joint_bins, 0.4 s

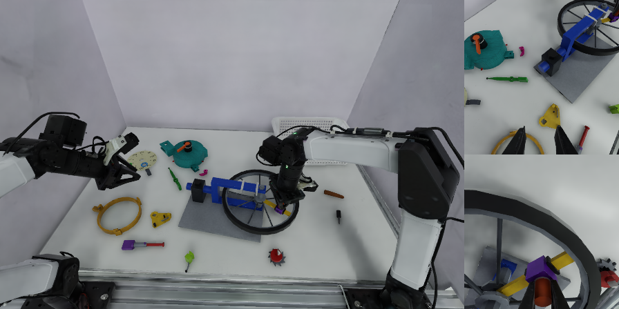R joints 45 109 84 -65 -1 115, 250 -150 91, -1 1 -100, -94 -34 1, 15. L joints -5 58 50 -45 34 37, 250 282 212, 44 -60 -67, -81 -59 -1, 22. Camera -174 11 666, 75 0 -66, 2 -100 2

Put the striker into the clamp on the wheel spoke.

128 128 127 128 127 128 26 128 128 128 128 128 128 59
